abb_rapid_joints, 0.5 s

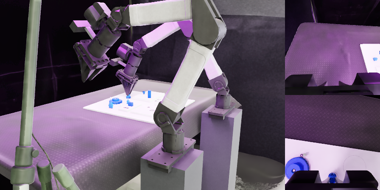R joints 9 120 88 -32 0 1, 454 -177 33, 43 8 -90, 15 -99 -1, 13. L joints 5 65 60 -36 4 3, 311 266 199, 75 -1 -67, 0 -100 1, 28. Camera -328 951 382, 51 -82 -25, -85 -53 0
T_ROB_R: MoveAbsJ [9.1,119.8,88.4,-32.3,-0.4,0.7], vmax, fine, tool0;
T_ROB_R: g_MoveTo 12.7;
T_ROB_L: MoveAbsJ [4.6,65.4,59.6,-36.1,3.9,2.7], vmax, fine, tool0;
T_ROB_L: g_MoveTo 27.8;

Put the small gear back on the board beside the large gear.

T_ROB_R: MoveAbsJ [9.0,120.0,88.8,-32.7,-0.1,0.4], vmax, fine, tool0;
T_ROB_R: g_MoveTo 0.0;
T_ROB_L: g_MoveTo 27.3;
